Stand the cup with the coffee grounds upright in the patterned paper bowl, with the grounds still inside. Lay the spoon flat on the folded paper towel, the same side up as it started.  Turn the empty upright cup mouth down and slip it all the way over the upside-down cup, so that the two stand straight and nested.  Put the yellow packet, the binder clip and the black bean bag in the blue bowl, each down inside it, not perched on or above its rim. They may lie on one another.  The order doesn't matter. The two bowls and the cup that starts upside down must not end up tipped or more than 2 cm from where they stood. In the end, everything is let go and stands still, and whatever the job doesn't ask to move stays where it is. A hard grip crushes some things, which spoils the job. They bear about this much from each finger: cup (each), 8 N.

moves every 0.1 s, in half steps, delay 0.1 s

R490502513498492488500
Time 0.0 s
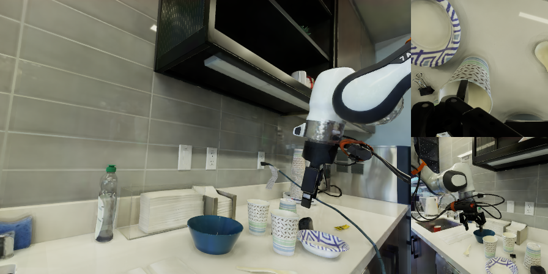C495 R572531386494598520440512421084e645426286

R480506523497484477500
R463508543492474458500
R450508561488466446500
R438512575485462439500
R432516585482460436500
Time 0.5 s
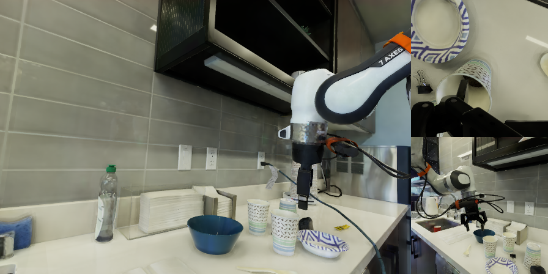C495 R570532389510598518454521414084e638427293

R432522585476460435500
R434524583474462435500
R439526580471464437500
R442528574469464438500
R450528563470470447500
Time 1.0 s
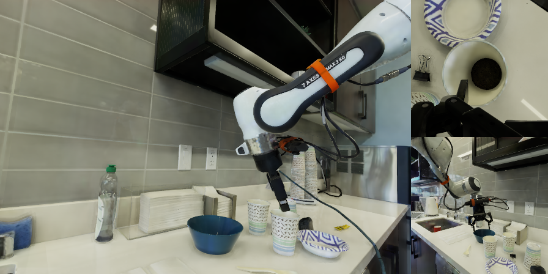C495 R561537399544589511486520403084e615434316

R457528552473474453500
R467524541478480462500
R475516532481484469500
R480508525486490475500
R485502520489492482500
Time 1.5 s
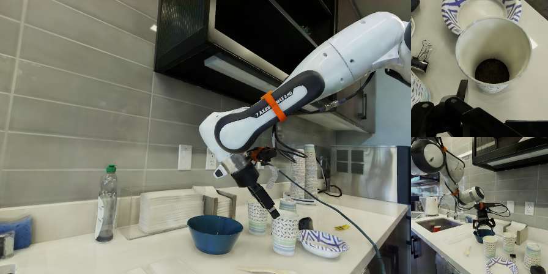C495 R556544405565576507504505400084e599448330

R487498516492494487500
R490496513494494489500
R492492511497496491500
R494488511499498494500
R495486509
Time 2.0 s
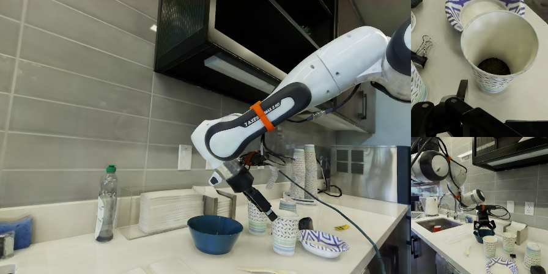C495 R555546406569572505507500400084e594454333

R496486510
R497486508
R495490507
R495494505
R497498504
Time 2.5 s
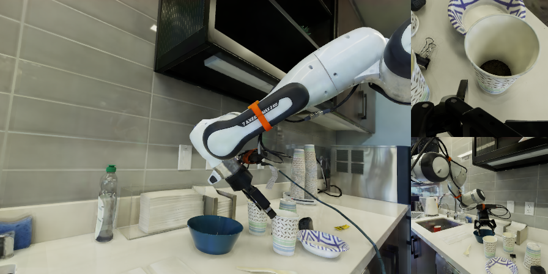C495 R555544407570571505508500400084e593455333

hold
hold
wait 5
R510508502
R521516505
R536530506
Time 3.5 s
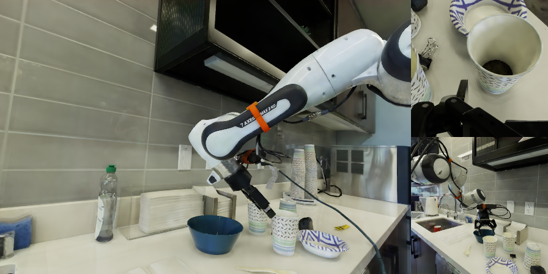C495 R555544408571570505508500400084e593456334

R546544505
R550552504
R550554502
R547544499
R541536496
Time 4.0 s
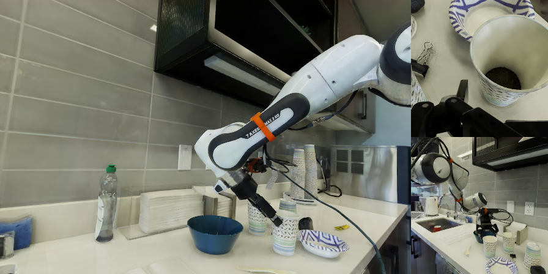C495 R561551410572569505508499400084e594456335

R533526493
R528518490503500505500
R524512490503500507500
R522510491503500507500
R518506491503500507500
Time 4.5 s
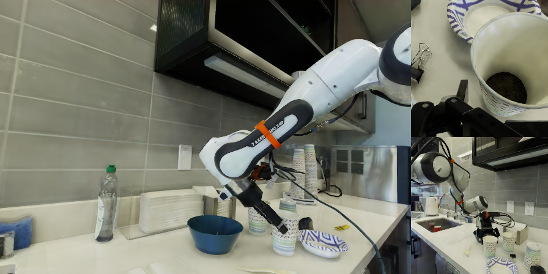C495 R565556410572569505508498400084e595455335

R516504490503500507500
R513502492503502505500
R511502492503502505500
R511502492503502505500
R511502492503502505500
R511502492503502505500
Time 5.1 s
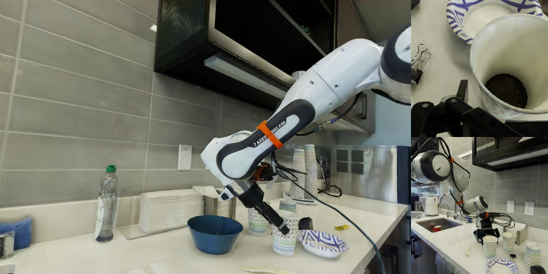C495 R566556410572569505508498400084e595455335

R509502491
R505504491
R501504492
R499504496
hold
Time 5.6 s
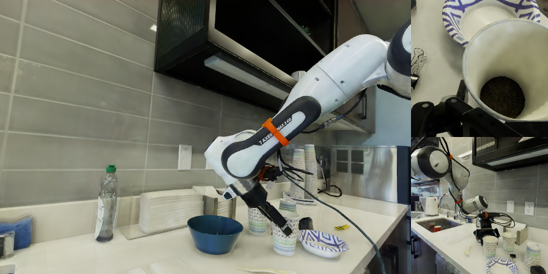C495 R568556409571571505508500400084e597452334

hold
R497500504
R497500504
R497500504
R497500504
R497500504
R497500504
R497500504
R497500504500500500494
R497500504500500500494
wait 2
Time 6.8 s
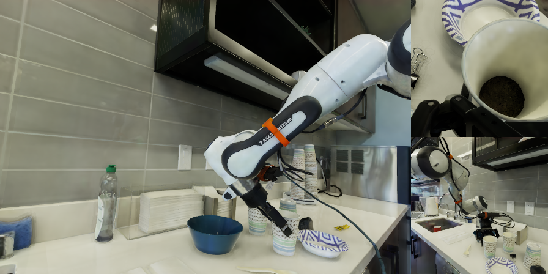C495 R568556409571571505508500400077e598452334

R498480502
R498460500
R500440498
R503424494
R505426493
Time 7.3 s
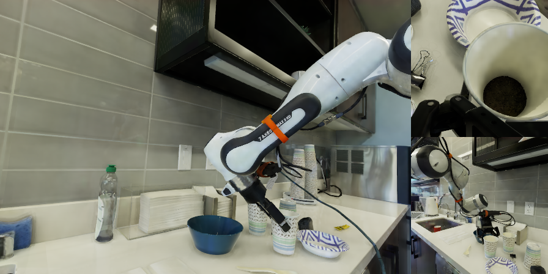C495 R567553410570571506507502400077e598452334

R506432489
R506448487
R506460487
R506468487494498497500
R506474487494498497500
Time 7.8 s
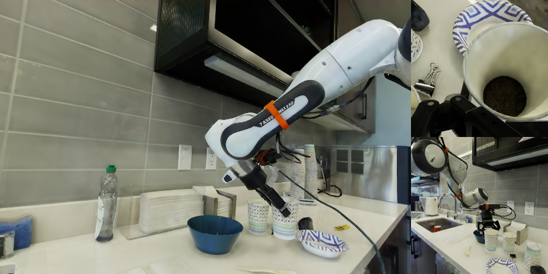C495 R567543411570571507507502400077e600449332

R504480486
R504482486
R504486486
R504486486
R504486486
R504486486
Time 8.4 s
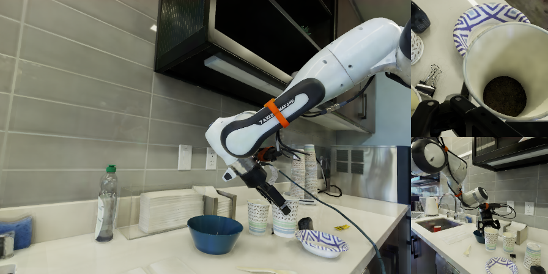C495 R567542411570571506507502400077e600448331

R502488488
R501492492
R499496494
R501500496
R501504496
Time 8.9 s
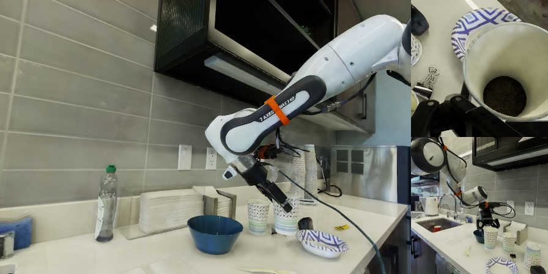C495 R567540410571570506508500400078e600448331

R500504498
R502504498
hold
hold
hold
hold
